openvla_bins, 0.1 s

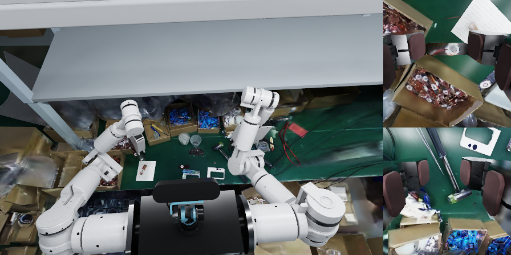R 246 136 1244, -16 54 83, -97 5 -22, 57. L -309 139 1275, -14 49 86, 53 77 -35, 57. Camera 1277, -2 -52 -86

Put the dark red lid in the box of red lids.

128 128 128 128 128 128 144 104 137 128 123 118 134 139
